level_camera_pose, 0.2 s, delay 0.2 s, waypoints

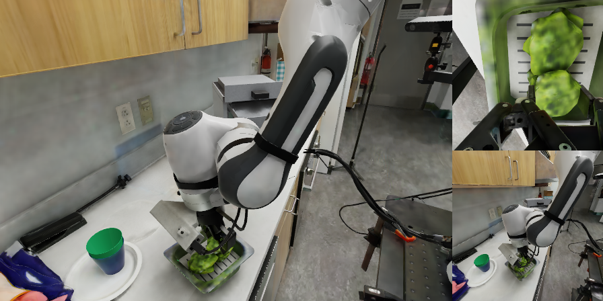R -34 475 407, 12 99 12, -67 0 74, 51. Camera 545, -1 47 88, 100 3 0
R492619352512599512433500574051

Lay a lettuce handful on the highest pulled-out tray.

R492600355514598512432501574050
